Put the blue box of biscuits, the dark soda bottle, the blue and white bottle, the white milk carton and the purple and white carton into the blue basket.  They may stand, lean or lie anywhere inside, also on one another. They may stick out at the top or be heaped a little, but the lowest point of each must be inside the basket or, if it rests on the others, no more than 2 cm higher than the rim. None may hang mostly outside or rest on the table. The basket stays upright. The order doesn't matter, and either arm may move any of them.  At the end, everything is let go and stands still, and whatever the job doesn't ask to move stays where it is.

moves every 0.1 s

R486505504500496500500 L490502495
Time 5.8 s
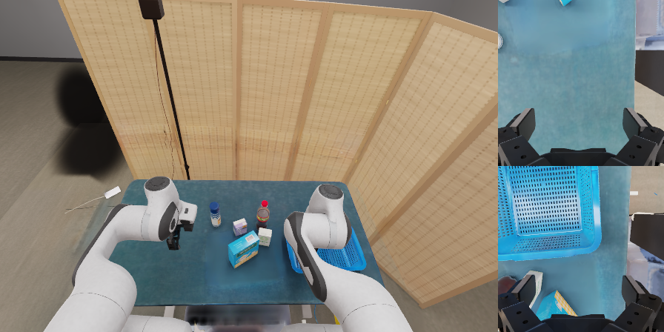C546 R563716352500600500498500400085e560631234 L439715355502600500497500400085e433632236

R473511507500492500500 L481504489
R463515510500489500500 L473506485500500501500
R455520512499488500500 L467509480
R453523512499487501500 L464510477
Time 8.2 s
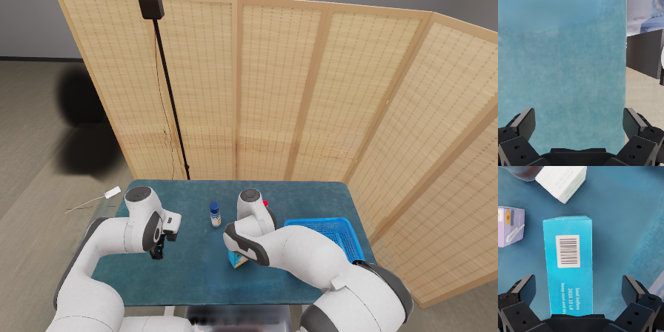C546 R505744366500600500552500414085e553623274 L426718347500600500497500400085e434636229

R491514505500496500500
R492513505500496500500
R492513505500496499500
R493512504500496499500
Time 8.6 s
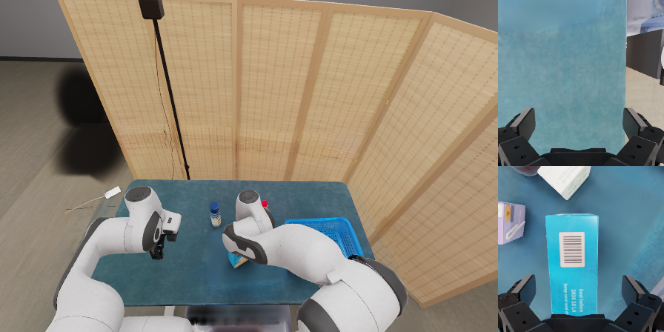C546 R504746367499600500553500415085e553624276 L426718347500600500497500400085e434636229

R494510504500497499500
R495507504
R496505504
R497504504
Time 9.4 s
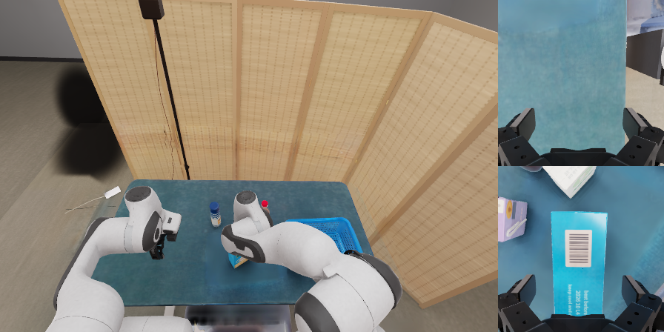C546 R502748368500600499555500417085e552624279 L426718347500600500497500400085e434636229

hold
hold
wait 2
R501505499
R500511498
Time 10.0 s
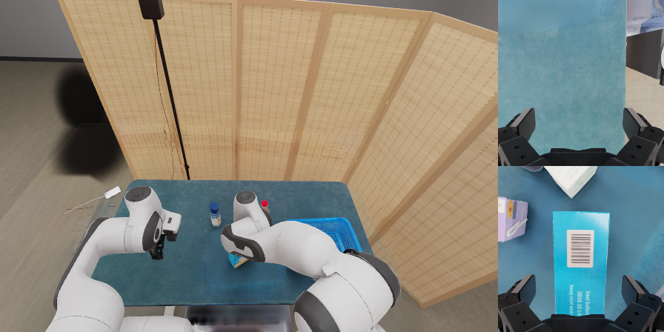C546 R502749368500600500555500417085e551624280 L426718347500600500497500400085e434636229

R500523498
R501533498
R501533497
R502528496
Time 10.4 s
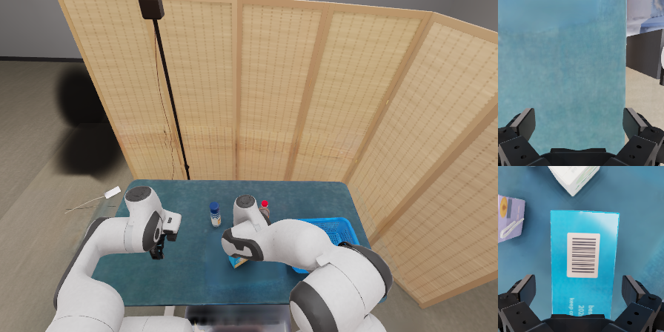C546 R502755368500600500557500418085e550625284 L426718347500600500497500400085e434636229

R502517497500503500460
R502508498501503500460
R502503498501503500460
R503501498501503500460
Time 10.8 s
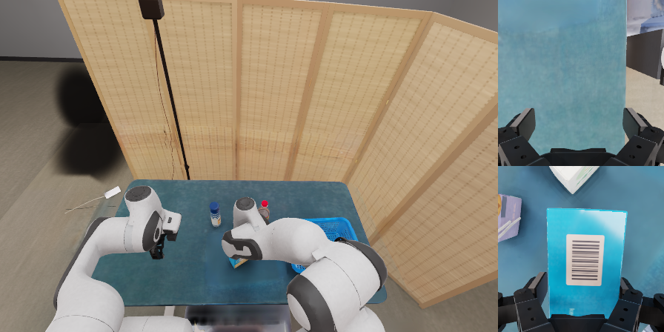C546 R502759368499600499556500417058e549626288 L426718347500600500497500400085e434636229

R503501497501503500460
R503501497501502500460
R503501497501502500460
R504501497501502499460
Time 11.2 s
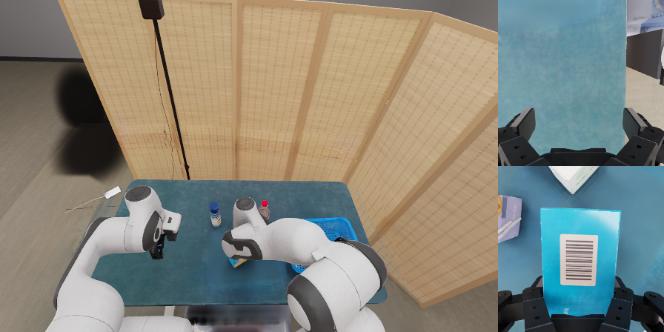C546 R501759368499600500555500417050e549626287 L426718347500600500497500400085e434636229

R504501497500501499460
R504501497
R504501497
R503501497
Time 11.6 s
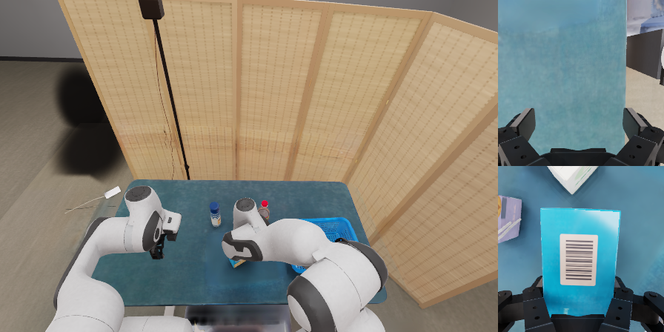C546 R502759368499600500555501416050e549626287 L426718347500600500497500400085e434636229

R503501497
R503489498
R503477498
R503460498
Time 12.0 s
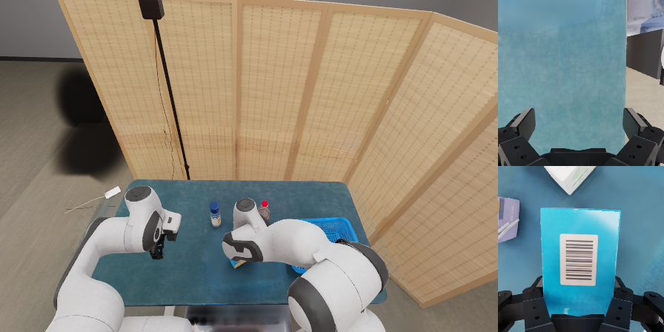C546 R502759367500600500555500416050e549625286 L426718347500600500497500400085e434636229

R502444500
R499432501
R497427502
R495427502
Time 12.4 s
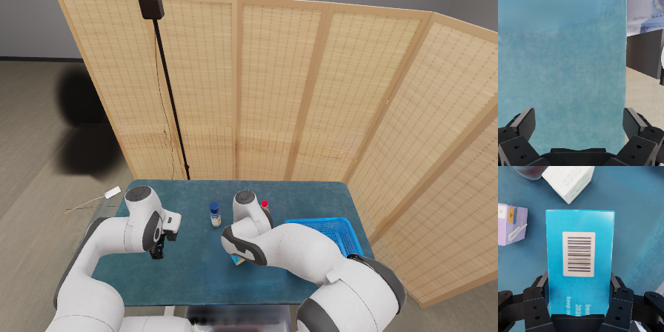C546 R504743367503600502554500416048e553624276 L426718347500600500497500400085e434636229

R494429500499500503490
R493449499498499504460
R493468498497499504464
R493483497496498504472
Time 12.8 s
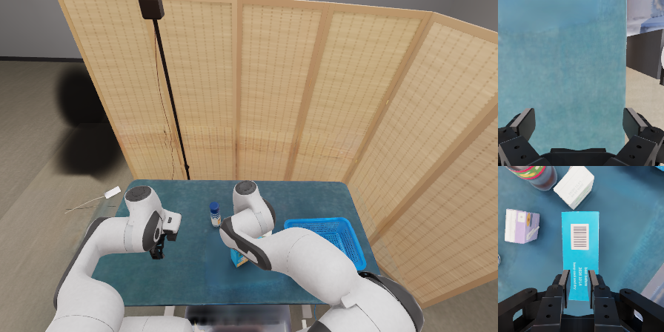C546 R504730368503600504553502415019e555623268 L426718347500600500497500400085e434636229

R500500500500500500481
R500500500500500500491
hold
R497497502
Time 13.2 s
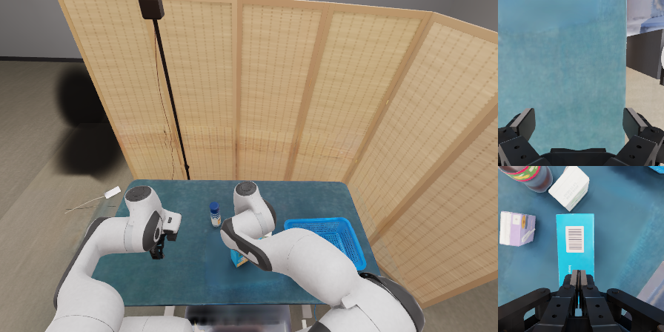C546 R506731367504600504552501415001e555623267 L426718347500600500497500400085e434636229

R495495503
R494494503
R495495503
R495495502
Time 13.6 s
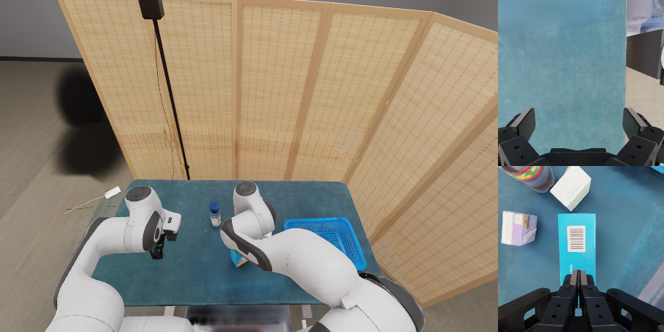C546 R505731368504600504553502415001e555623267 L426718347500600500497500400085e434636229

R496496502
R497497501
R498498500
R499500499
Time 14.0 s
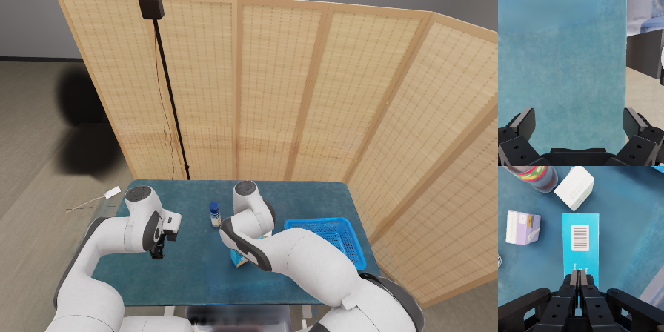C546 R505730368503600505553503415001e555623267 L426718347500600500497500400085e434636229

hold
hold
R499515500498499501540
R499527501497499502540
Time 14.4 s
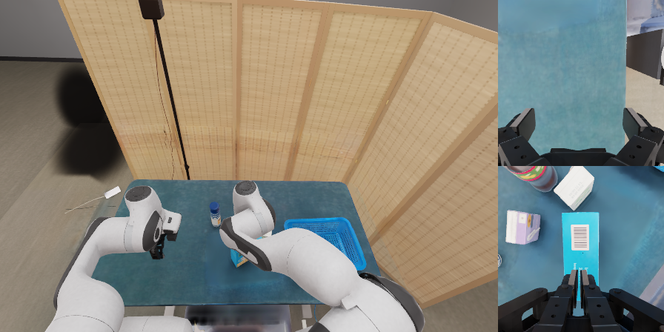C546 R504730368503600505552502415009e555623268 L426718347500600500497500400085e434636229

R499535502497498502540
R500532502498498502540
R500530503498497502540
R499525503499497503540
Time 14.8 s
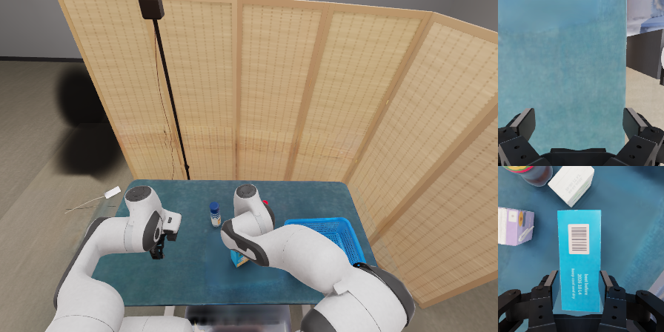C546 R504738368502600502553501415045e553623273 L426718347500600500497500400085e434636229

R499523503499497503540
R500521502499497502536
R501519502500498502527
R501517502500498502518
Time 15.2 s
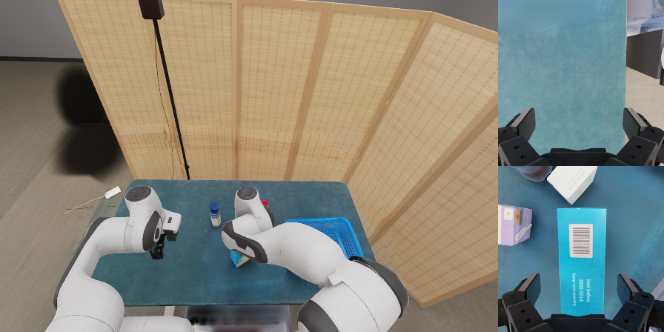C546 R504743369501600501553500415076e553623276 L426718347500600500497500400085e434636229

R501516502500498502509
R501515502500497502500
R501515502500497502500
R501512502
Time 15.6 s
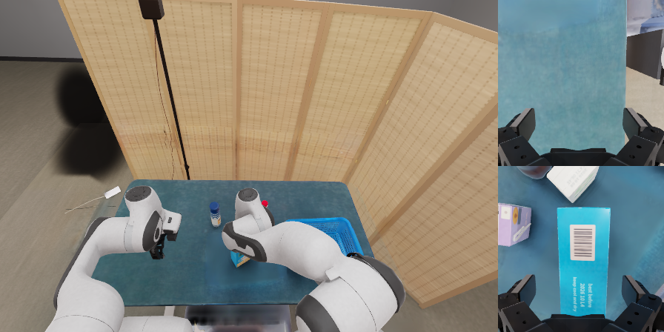C546 R504746369500600500554501416085e552624278 L426718347500600500497500400085e434636229

R501510501
R501507501
R501506501
R502506501
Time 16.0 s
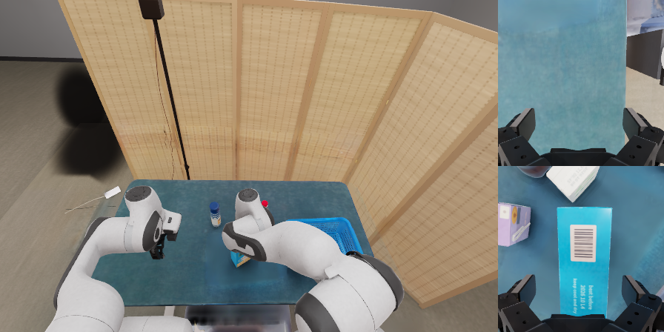C546 R504747369499600500554500416085e552624279 L426718347500600500497500400085e434636229

R502506501
R502505500
R501504500
R499502500
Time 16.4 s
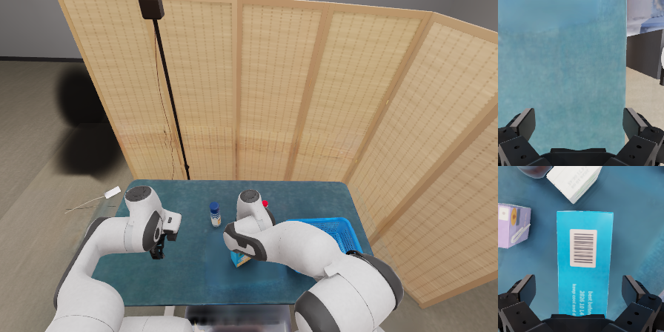C546 R505748370499600501555501417085e552624279 L426718347500600500497500400085e434636229

R498500499
R498499499
R498499499
hold
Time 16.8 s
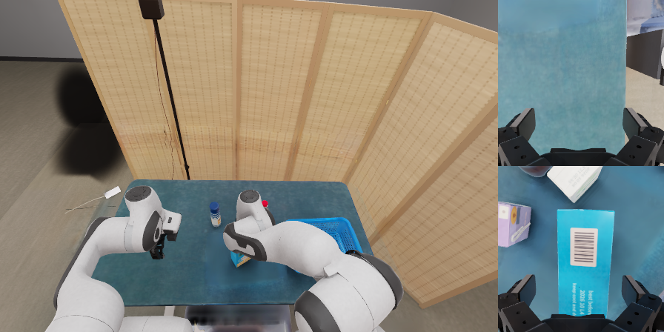C546 R504748369498600501556501417085e552624279 L426718347500600500497500400085e434636229

hold
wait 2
R501508499500501499500
R503516497500502499500
R502527497
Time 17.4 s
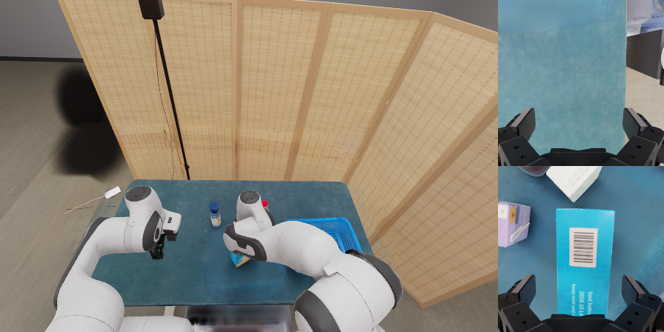C546 R504750369498600501556502417085e552624280 L426718347500600500497500400085e434636229

R502535498
R501532500
R500526501
R500516502500501498460
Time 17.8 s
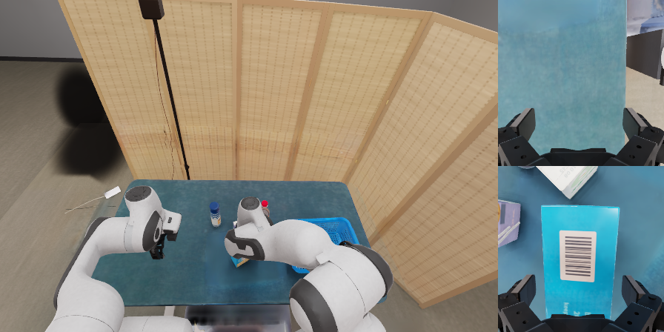C546 R504758368497600500555501417083e550625285 L426718347500600500497500400085e434636229

R501508503500501497460
R501503503501501497460
R501500504501501497460
R501500504501502498460
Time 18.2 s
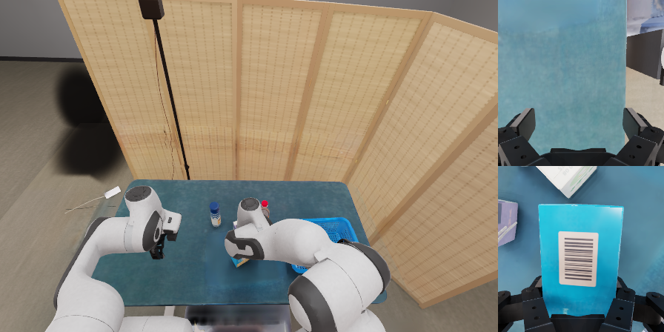C546 R504759368498600499555501417052e550625287 L426718347500600500497500400085e434636229

R501500504501502498460
R500500503501501498460
R500500503500501498460
R500501502500500499460
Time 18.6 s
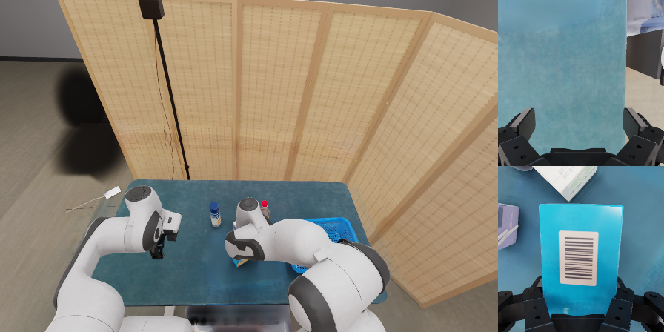C546 R505759368499600500555501416051e550625287 L426718347500600500497500400085e434636229

hold
hold
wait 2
R500489501
R500477501
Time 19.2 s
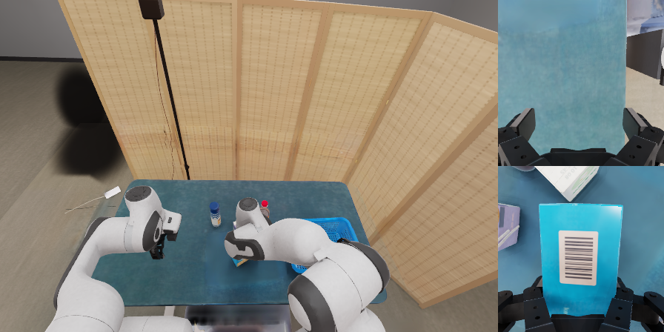C546 R504759369500600501555501416050e550625286 L426718347500600500497500400085e434636229

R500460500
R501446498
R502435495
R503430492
